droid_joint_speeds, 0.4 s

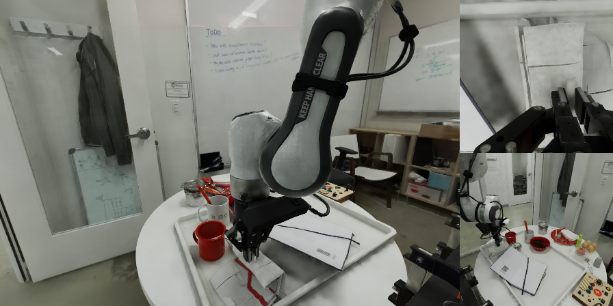R joints 20 41 8 -127 -17 165 47, 441 264 87, -2 0 -100, 6 100 0, 9. Camera 132 481 442, 85 -46 -25, -48 -88 -3

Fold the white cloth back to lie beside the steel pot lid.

[0.20, 0.24, 0.00, 0.33, 0.03, -0.07, 0.15, 1.00]
